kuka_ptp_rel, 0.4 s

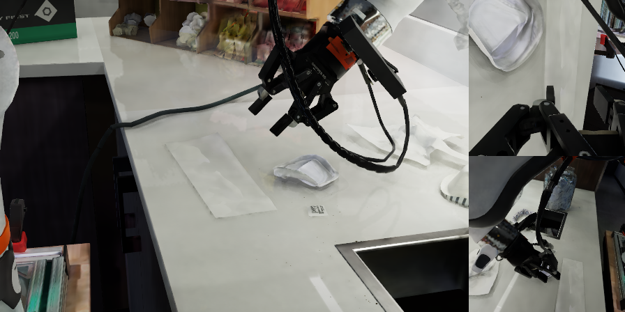R joints 29 35 3 -90 16 83 -71, 379 327 76, -73 -10 -68, -67 -9 73, 47. Camera 159 -564 395, 17 91 -38, 98 -19 0

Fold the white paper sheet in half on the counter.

PTP_REL {A1 2.23, A2 -15.27, A3 0.04, A4 -10.85, A5 -3.86, A6 9.77, A7 3.02}
GRIP(87.7)
